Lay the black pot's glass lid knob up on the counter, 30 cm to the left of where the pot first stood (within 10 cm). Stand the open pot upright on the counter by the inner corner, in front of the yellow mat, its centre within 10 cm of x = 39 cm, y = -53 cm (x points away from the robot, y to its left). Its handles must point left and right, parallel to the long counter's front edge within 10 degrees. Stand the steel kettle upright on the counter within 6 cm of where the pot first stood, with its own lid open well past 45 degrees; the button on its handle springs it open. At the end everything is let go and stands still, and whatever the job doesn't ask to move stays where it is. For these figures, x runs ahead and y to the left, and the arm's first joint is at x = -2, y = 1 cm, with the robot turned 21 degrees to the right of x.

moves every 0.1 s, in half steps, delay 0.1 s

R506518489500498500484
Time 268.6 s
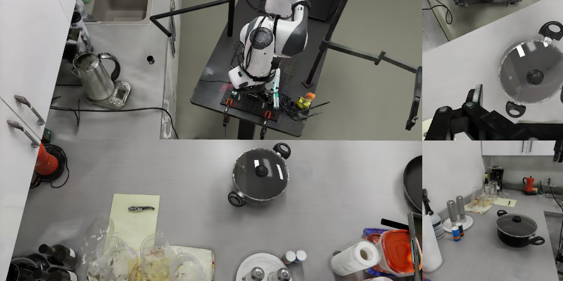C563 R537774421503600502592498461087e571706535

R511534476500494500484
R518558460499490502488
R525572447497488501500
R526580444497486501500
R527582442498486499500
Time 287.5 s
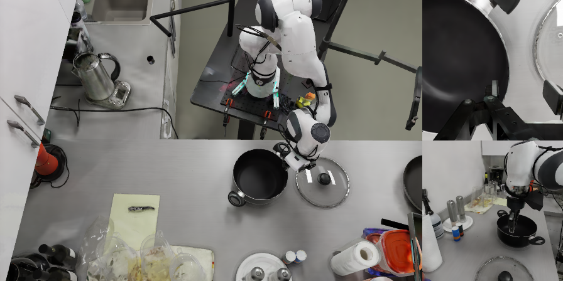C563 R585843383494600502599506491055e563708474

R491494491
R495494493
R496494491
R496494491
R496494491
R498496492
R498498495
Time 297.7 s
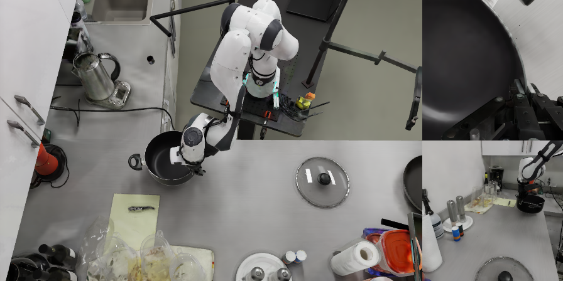C563 R476854384495600502576505435004e532721464

R416504499504512500496
R413506500504512500496
R404506500504514500496
R419506498504510500496
R414508498504510500496
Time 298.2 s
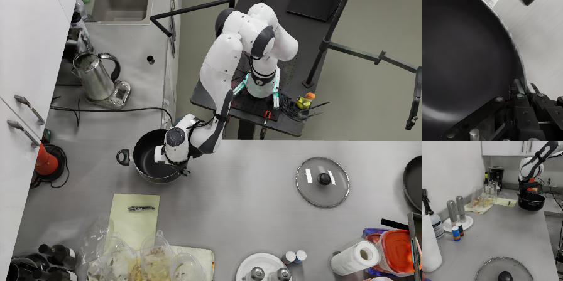C563 R461853384496600502570505429004e527725462

R416508499504510500496
R416508499504512500496
R422508500504510500496
R441520499504508500496
R462530499504504500496
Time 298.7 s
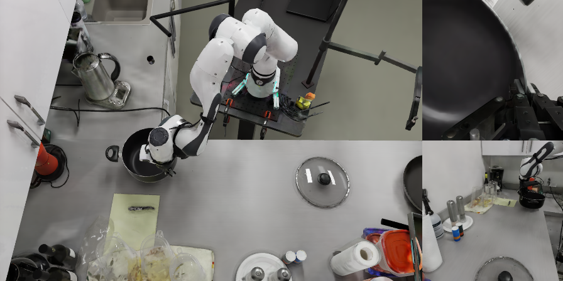C563 R449854384496600502565504424004e522730460

R476536498
R484536500
R484530500
R484520500
R486518501
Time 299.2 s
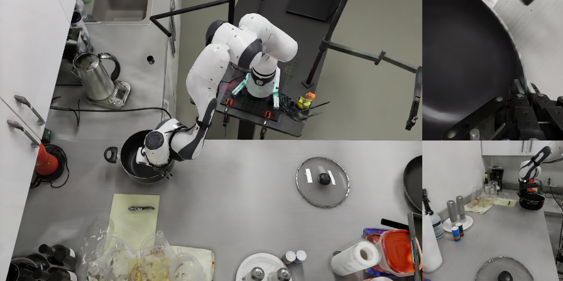C563 R447859384497600503564505423004e519734458

R486518501
R486520501
R486520501
R486516501
R486510501
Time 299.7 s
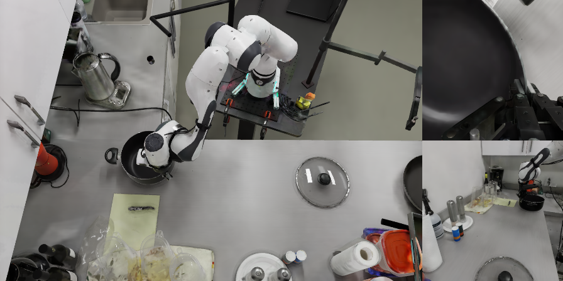C563 R447862384498600504564505423004e518736457

R486510501
R486510501
R486510501
R487510502
R492510502
R496508503
R500506500
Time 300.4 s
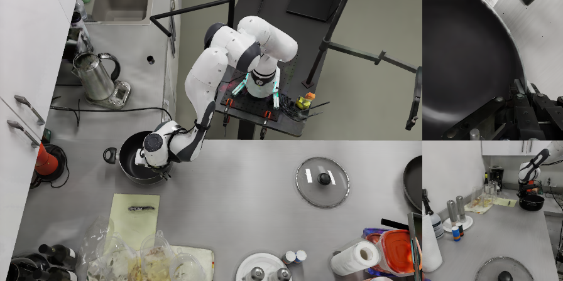C563 R445862384496600504564505423004e518737456

R502506501
R502504501
R502504501
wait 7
R502504501500500500540
R502504501500500500540
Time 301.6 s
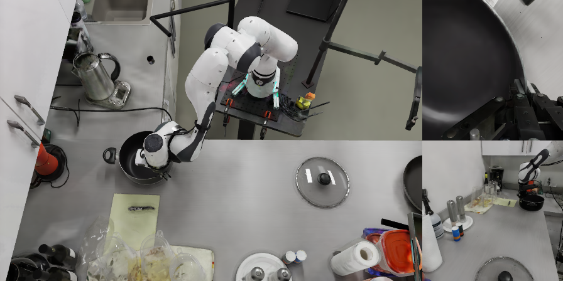C563 R445863384496600504564506423005e518737456

R502504501500500500540
R501500503501500498534
R500498504501502498525
R499494502501502498515
R501494503501502498506
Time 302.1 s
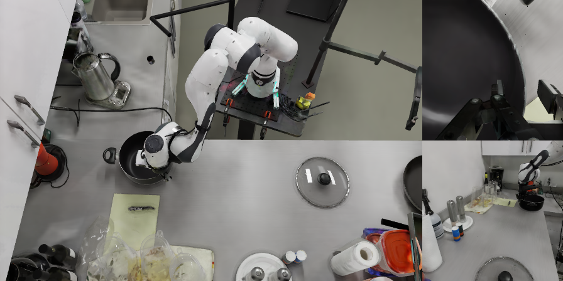C563 R445864384496600504564506424047e518738456

R501496503
R502496501
R502496501
R504496502
R503498504
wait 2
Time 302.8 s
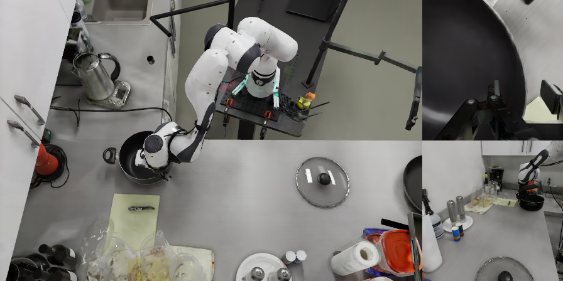C563 R445863384496600505564506424050e518738456

R503476499
R505454496
R502410501499504502500
R499374506497506501500
R476370535495520504460
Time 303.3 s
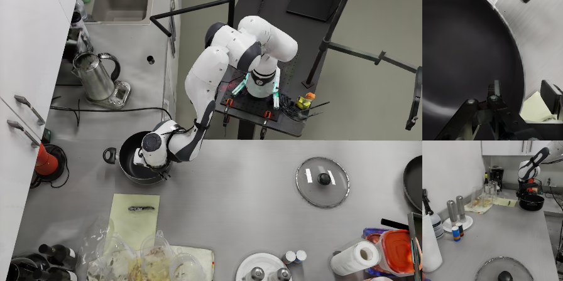C563 R444855383496600505564506423050e519734458

R456382563492532507460
R447416580491538509460
R450448587490540506464
R459468578488538505474
R462474568488538505483
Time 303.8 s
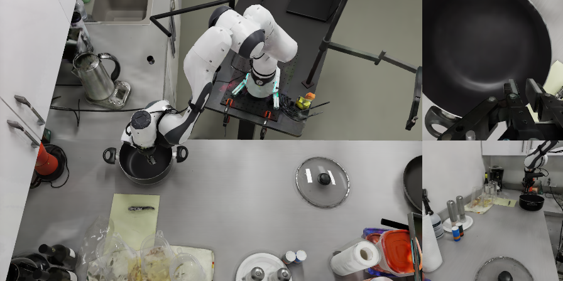C563 R431837396492600503546506412007e521726465

R461472563487536507493
R462470557486536508500
R459468557484536507500
R458468559484536509500
R458468559484536509500
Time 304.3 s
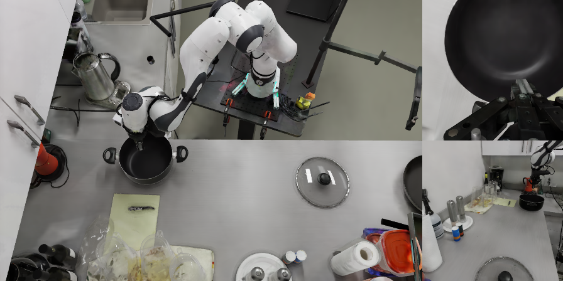C563 R422832407488599501528504404000e521723470

R457468561484536509500
R457468561484536507500
R459468557486536508500
R456468558486536508500
R455468557484536509500
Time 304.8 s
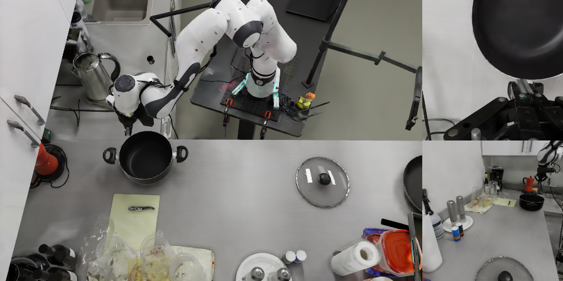C563 R411826419483599499506500400000e520721474

R456472555484534509500
R455472560484536509500
R456472563484538509500
R460474556484536507500
R461474558482536508500
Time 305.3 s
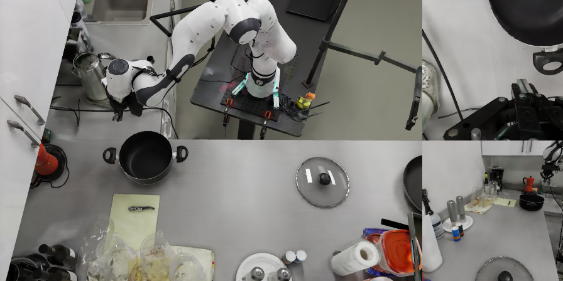C563 R400820432478598497485494401000e519720478

R458474559482538508500
R463478555482534508500
R463478559483536506500
R461478563482538508500
R465480556483534506500
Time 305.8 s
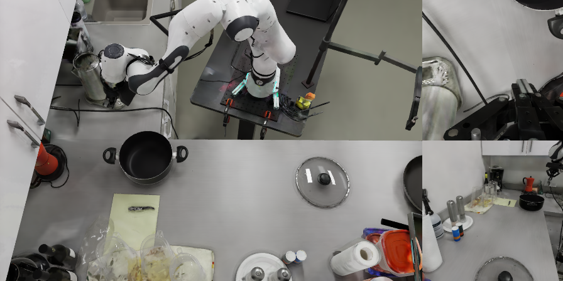C563 R392816445474597495464486408000e518719481

R463478559482534508500
R461478563480536507500
R464480553483534506500
R463482559483536506500
R461480563480538507500
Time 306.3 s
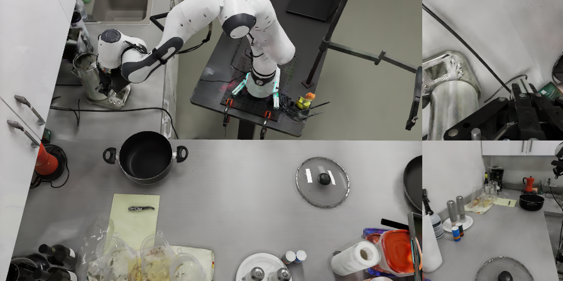C563 R385812458471596493446478419000e517718485

R466484554482532508500
R463484562482534508500
R462486568480538507500
R466488557483534506500
R463488562481536505500
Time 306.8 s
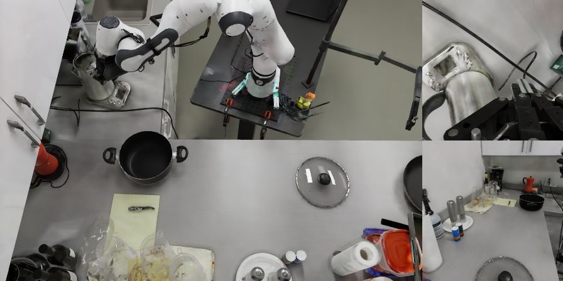C563 R380810471468594491431470434000e515718488

R461488567480538507500
R462490557483532506500
R460492565483534506500
R455492569483538506500
R458496559485534506500
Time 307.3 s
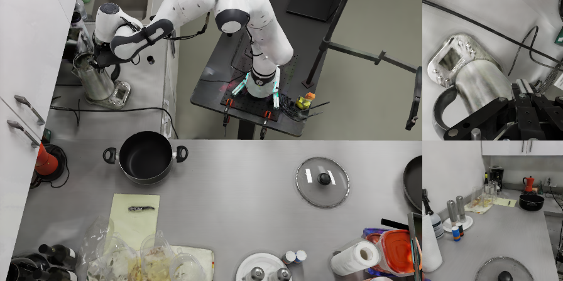C563 R375807484465593488420463453000e514718491

R456498567483536506500
R456498572481540505500
R460500560485534506500
R467502568483538506500
R474506572480542507500
